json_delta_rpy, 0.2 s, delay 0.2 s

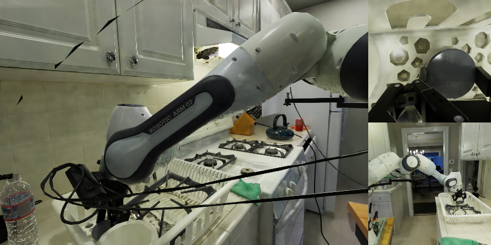R 786 248 34, 25 11 -96, 94 -28 21, 67. Camera 397 534 385, 44 -88 -15, -89 -45 -3

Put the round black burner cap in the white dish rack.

{"arm": {"position": {"x": -1.2, "y": -1.2, "z": 5.8}, "rotation": {"roll": -0.1, "pitch": 0.1, "yaw": 0.2}, "grip": 0.93}}
